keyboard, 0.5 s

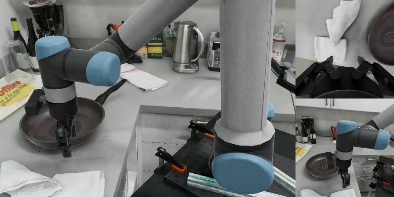R -219 480 595, 0 100 1, -10 0 99, 85. Camera 613, 0 49 87, 100 0 0

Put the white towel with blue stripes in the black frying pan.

> d4 f1 s8 e1
